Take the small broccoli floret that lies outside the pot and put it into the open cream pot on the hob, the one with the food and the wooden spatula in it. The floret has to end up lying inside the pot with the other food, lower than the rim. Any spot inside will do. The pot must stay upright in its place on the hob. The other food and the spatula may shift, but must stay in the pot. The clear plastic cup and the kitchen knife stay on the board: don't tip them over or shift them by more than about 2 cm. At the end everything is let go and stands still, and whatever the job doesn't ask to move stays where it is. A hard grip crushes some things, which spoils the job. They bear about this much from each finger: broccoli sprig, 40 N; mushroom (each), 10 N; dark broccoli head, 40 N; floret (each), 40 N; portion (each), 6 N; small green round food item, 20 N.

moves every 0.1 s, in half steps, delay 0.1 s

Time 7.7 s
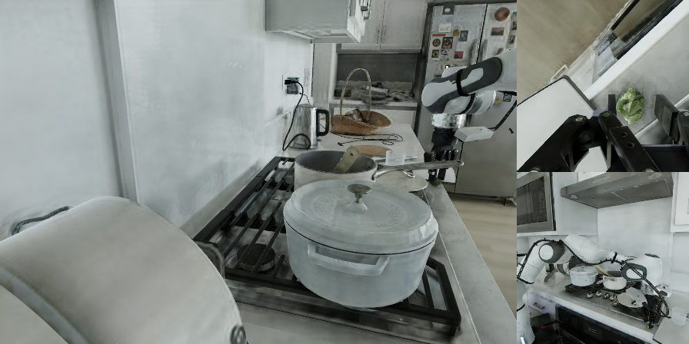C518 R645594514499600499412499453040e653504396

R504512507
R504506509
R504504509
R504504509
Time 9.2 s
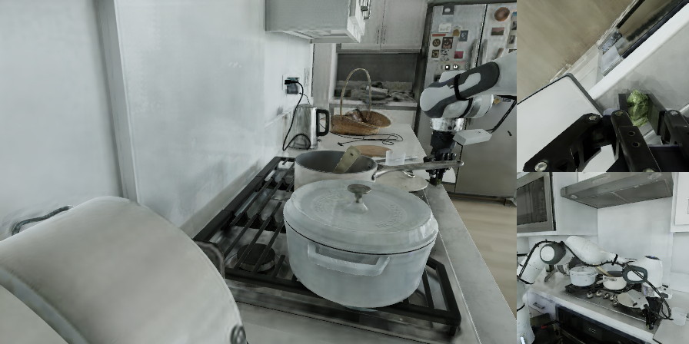C518 R646596516500600500413501451021e653505397

R499500496
R499500496
R499500496
R499486496
R500472494
R496444493
R492420490
R478386480
R464364472
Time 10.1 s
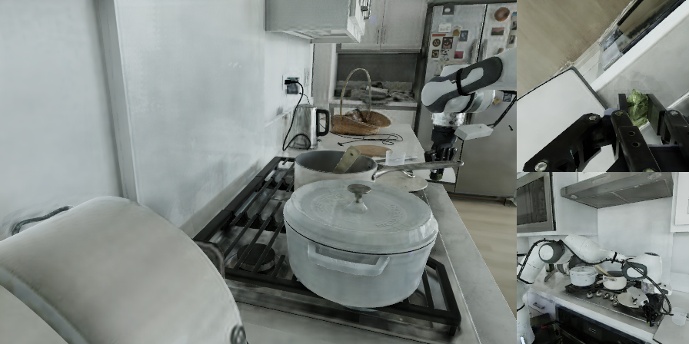C518 R646590516500600502413501451021e653504396

R470392473
R478432480
R493472486494504498500
R500496492494504498500
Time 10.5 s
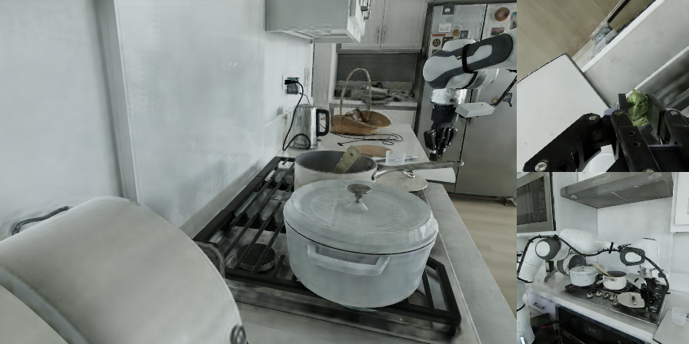C518 R642574514500600502413501451021e653499392

R502502494494502498500
R501500496
hold
hold
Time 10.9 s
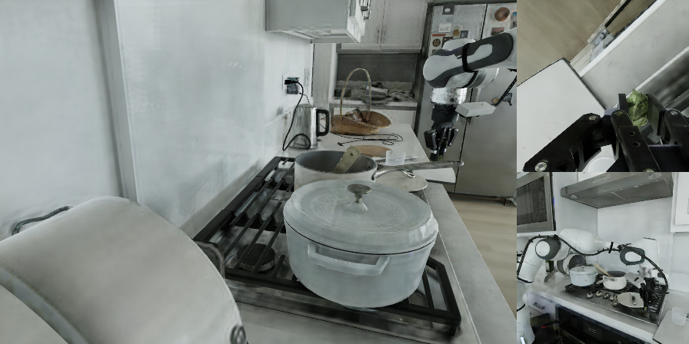C518 R641575512500600500413500451021e653499392

R501498504
R503500505
R503500503
hold
